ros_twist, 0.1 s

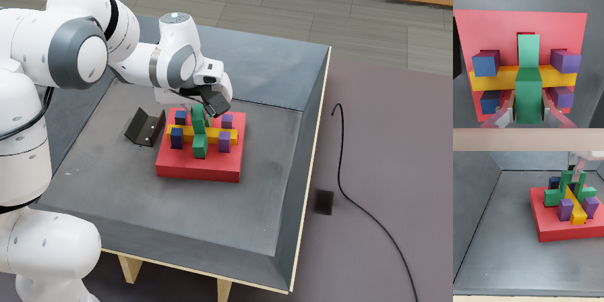R 574 -115 141, 1 -13 -99, 17 -98 13, 31. Camera -331 -448 1076, 64 18 -75, 27 -96 0

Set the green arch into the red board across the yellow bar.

twist: {linear: {x: 0.000, y: 0.000, z: 0.000}, angular: {x: 0.00, y: 0.00, z: 0.00}}
gripper: {position: 0.000}
